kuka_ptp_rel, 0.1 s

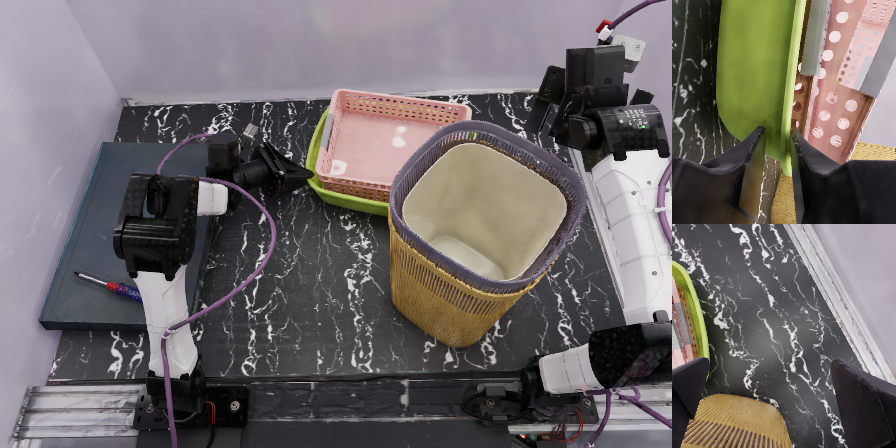R joints 3 80 95 -56 26 19, 353 -343 330, 71 -39 -58, -46 -89 3, 92. L joints -7 121 64 27 44 -59, 465 109 75, 54 -77 -35, 7 -38 92, 20. Camera -193 23 952, 52 2 -85, -1 -100 -3

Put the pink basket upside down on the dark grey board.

L: PTP_REL {A1 -2.75, A2 -1.84, A3 -3.22, A4 2.45, A5 -4.79, A6 -2.28}
L: GRIP(0.0)
